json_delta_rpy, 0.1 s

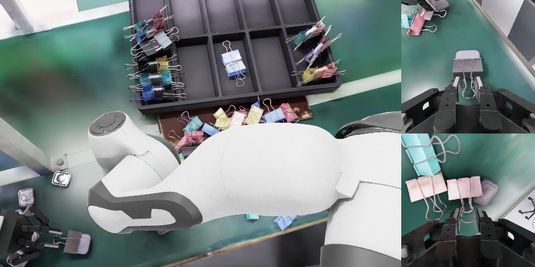R 324 186 54, -37 2 -93, -69 -67 26, 23. L 334 409 54, -22 -57 -79, -90 43 -7, 22. Camera 158 89 936, 36 -10 -93, -27 -96 0

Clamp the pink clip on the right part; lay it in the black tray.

{"right": {"position": {"x": -0.1, "y": 0.1, "z": 5.7}, "grip": 0.00}, "left": {"grip": 0.00}}
